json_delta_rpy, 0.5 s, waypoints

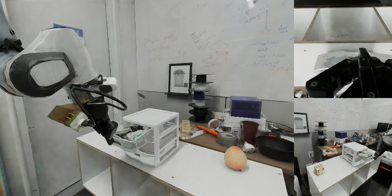R 489 -7 144, 34 0 -94, -1 100 -1, 0. Camera 222 -392 366, 76 63 -18, 63 -78 -3

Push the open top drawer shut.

{"arm": {"position": {"x": 72.5, "y": -0.3, "z": -4.0}, "rotation": {"roll": 0.2, "pitch": -0.2, "yaw": -0.3}}}
